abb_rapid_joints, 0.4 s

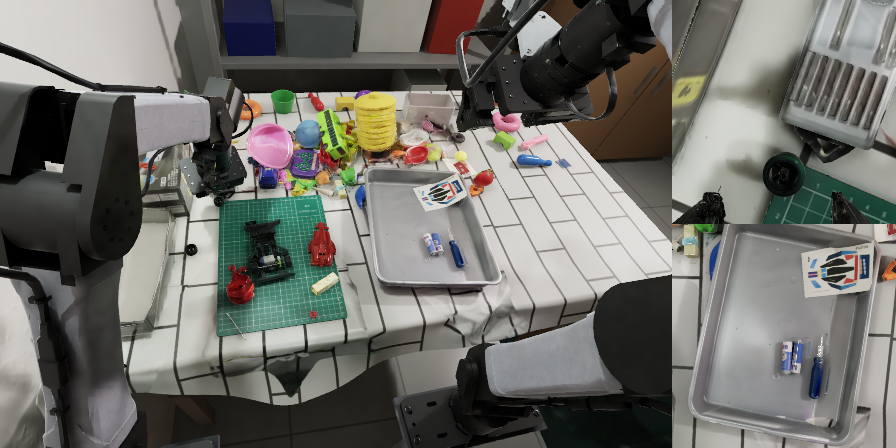R joints -14 78 100 -84 -6 -12, 280 -278 322, 48 -1 -88, -1 -100 1, 94. L joints -18 121 91 -39 -16 -35, 472 126 61, 40 15 -90, 34 -94 -1, 43. Camera -67 27 578, 61 -18 -77, -20 -98 7
T_ROB_R: MoveAbsJ [-14.0,77.5,99.8,-83.7,-6.0,-12.5], vmax, fine, tool0;
T_ROB_R: g_MoveTo 94.0;
T_ROB_L: MoveAbsJ [-18.0,121.2,91.0,-39.3,-15.6,-35.4], vmax, fine, tool0;
T_ROB_L: g_MoveTo 42.7;

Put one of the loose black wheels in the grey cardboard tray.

T_ROB_L: MoveAbsJ [-17.8,124.0,86.3,-30.2,-15.7,-34.7], vmax, fine, tool0;
T_ROB_L: g_MoveTo 41.9;
